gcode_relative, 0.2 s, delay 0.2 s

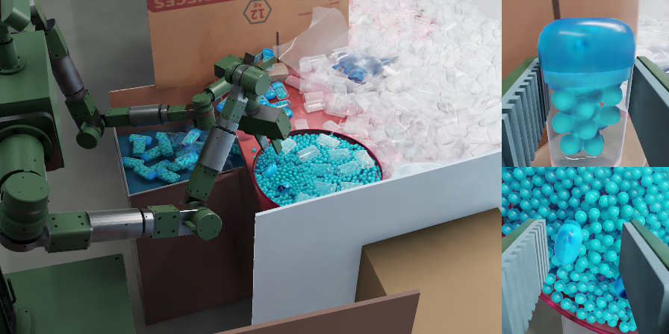R 587 -60 139, 35 10 -93, 69 -70 18, 33. L 696 408 83, 83 56 0, 56 -83 1, 35. Camera 173 -1547 1461, 17 72 -67, 97 -24 0

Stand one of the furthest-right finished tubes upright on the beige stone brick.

T1 G91 G1 X0.0 Y0.0 Z0.0 A0.0 B0.0 C0.0 S32.7
T2 G91 G1 X0.4 Y0.2 Z0.3 A-0.1 B0.2 C0.0 S49.4
